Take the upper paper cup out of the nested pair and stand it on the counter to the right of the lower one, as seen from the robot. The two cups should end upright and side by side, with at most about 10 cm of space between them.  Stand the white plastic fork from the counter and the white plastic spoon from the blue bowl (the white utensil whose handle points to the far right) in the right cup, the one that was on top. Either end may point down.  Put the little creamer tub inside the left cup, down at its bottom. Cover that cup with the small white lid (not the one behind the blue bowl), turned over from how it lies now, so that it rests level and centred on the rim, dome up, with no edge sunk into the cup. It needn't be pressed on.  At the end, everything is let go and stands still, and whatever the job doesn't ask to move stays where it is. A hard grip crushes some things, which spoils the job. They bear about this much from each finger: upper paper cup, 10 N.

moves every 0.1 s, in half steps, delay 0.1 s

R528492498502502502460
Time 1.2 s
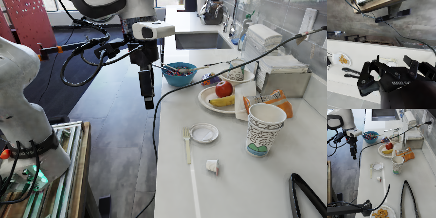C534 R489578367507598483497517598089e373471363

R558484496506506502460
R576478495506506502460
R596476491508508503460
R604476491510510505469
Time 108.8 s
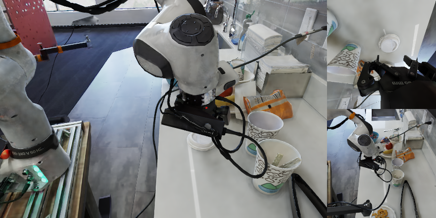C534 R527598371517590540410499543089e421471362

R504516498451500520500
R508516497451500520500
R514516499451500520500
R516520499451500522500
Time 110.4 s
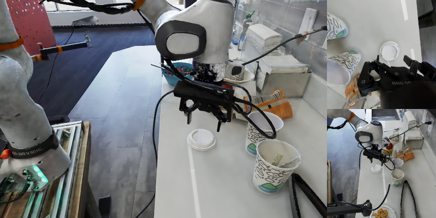C534 R527602370499600499410500543089e427473366

R496498502
R496498502
hold
hold
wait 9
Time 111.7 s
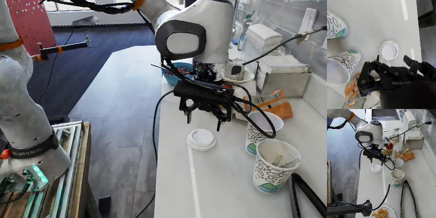C534 R527602370499600500410500543089e427473366

hold
hold
hold
hold
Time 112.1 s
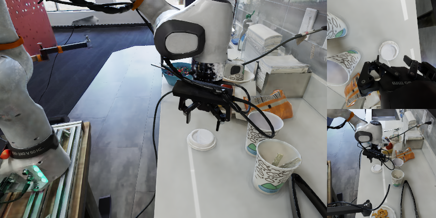C534 R526602370499600500410499543089e427473366

hold
R500518496
R498530496
R498540494
R502542494
R508542493
R512538495
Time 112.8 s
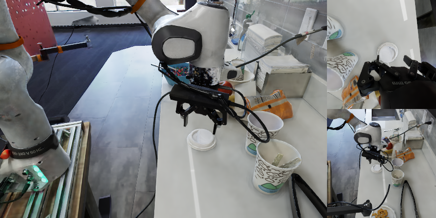C534 R524606370498600499410499543089e427473367

R514536497
R514534497
R514534499
R514534499
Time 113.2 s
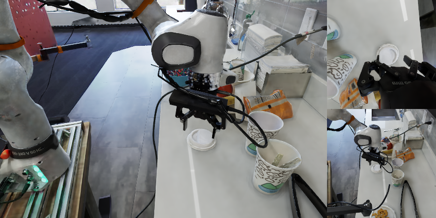C534 R524609369498600499410499543089e429474367

R514528499
R514522499
R514516499
R514514499
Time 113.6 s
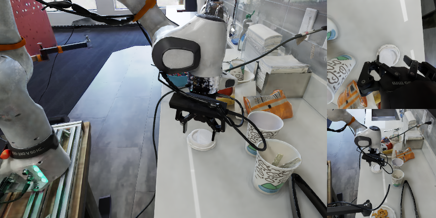C534 R524611369499600498410499543089e431474368

R512512499
R510508499
R508504499
R506500500
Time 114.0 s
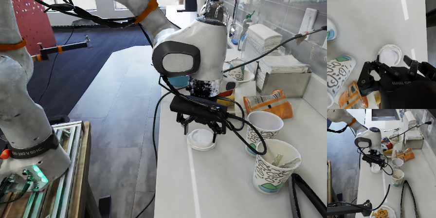C534 R525613369499600500410500543089e432475368

R506498502
R504496502
hold
hold
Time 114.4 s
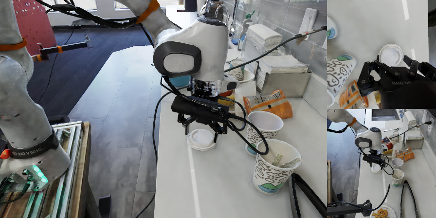C534 R526613369500600500410500543089e432475368

hold
hold
hold
hold
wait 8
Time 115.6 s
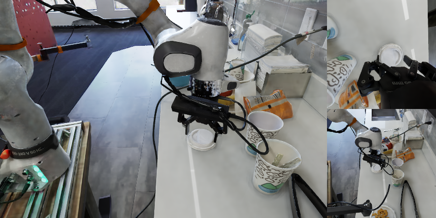C534 R526613369499600500409500543089e433475368

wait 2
R500500498500500500460
R500500498500500500460
R500500498500500500460
R500500498500500500460
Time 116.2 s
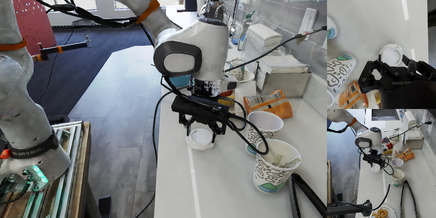C534 R526613369499600500409500543078e433475368

R498500498500500500460
R498500498500500500460
hold
hold
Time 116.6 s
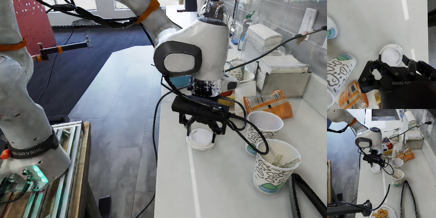C534 R526613369499600500410500543078e432475368

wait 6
R498454500
R498406500
R506366500
R512338497
R531338492
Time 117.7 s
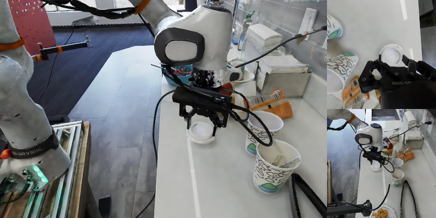C534 R526603370498600501409498542078e428473366

R547350489
R577376484496504498490
R603400481494504498490
R617440480492502501490
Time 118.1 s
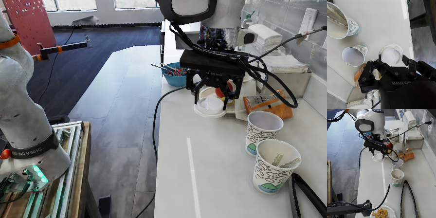C534 R533578368500600503409499542078e422471364

R623474481492502503490
R619502485494500502490
R590514492
R578524496
